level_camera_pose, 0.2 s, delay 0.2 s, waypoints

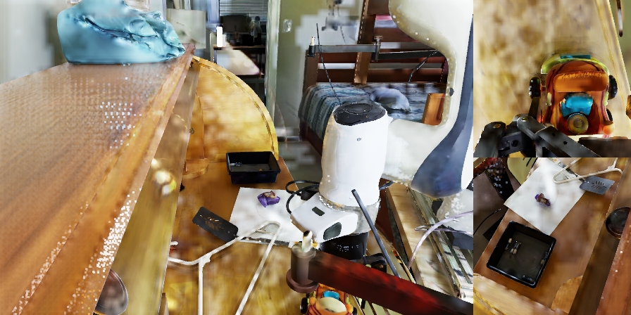R 172 464 453, 1 100 -1, 96 -1 -26, 82. Camera 512, 0 39 92, 100 0 0
R543616363501600499596499474082

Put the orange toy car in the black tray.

R541618363500600500597500475082
